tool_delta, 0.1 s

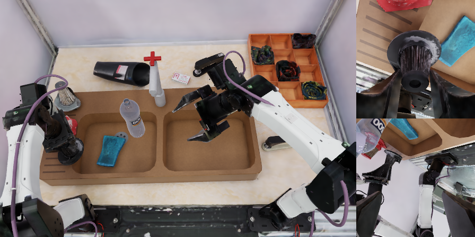R -15 717 389, -62 78 10, 45 46 -77, 86. L -391 800 372, -15 94 31, 89 -1 47, 38. Camera 964, -4 87 49, 100 5 0

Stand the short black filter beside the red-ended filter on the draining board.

R500500500500500500501 L505479503501492509462
